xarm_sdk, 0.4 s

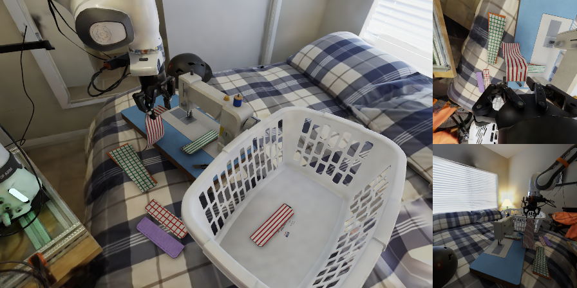R 429 -201 296, 4 0 -100, 100 4 4, 57. Camera 91 -713 732, 55 45 -70, 65 -76 2
arm.set_servo_cartesian([428.5, -201.3, 295.9, 177.9, -0.1, 92.6])
arm.set_gripper_position(570)

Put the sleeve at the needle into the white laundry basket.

arm.set_servo_cartesian([434.8, -300.3, 389.1, 179.5, 0.6, 91.6])
arm.set_gripper_position(460)
